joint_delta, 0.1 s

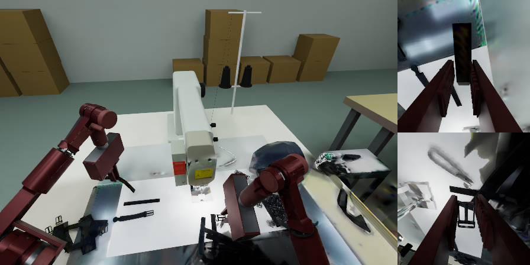R joints 141 -91 -110 -101 21 119 115, 478 -99 93, 26 20 -94, -96 -9 -28, 18. L joints 18 85 -57 -65 -34 115 -111, 643 323 100, 0 0 -100, 99 -16 1, 16. Base. Camera 138 0 689, 81 -1 -59, -1 -100 1

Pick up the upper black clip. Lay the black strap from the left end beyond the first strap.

R500453461529464462540486 L489558500540531493364485
